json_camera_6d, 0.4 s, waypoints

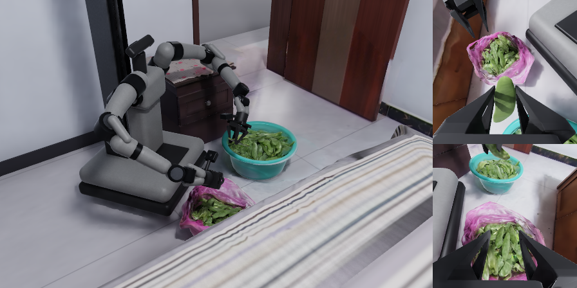R 2 145 1643, 45 13 89, 87 19 -46, 53. L 78 -12 1799, -30 95 -8, -63 -14 76, 37. Camera 1346, 0 -83 -56
{"right": {"position": [0.002, 0.145, 1.643], "rotation": [0.225, -0.974, 0.026, 0.866, 0.188, -0.463], "gripper": 0.053}, "left": {"position": [0.078, -0.012, 1.799], "rotation": [-0.711, -0.282, -0.643, -0.633, -0.140, 0.761], "gripper": 0.037}}

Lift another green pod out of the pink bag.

{"right": {"position": [0.012, 0.165, 1.660], "rotation": [0.524, -0.767, 0.371, 0.830, 0.362, -0.423], "gripper": 0.054}, "left": {"position": [0.115, -0.036, 1.910], "rotation": [-0.799, 0.092, -0.595, -0.593, -0.290, 0.751], "gripper": 0.034}}
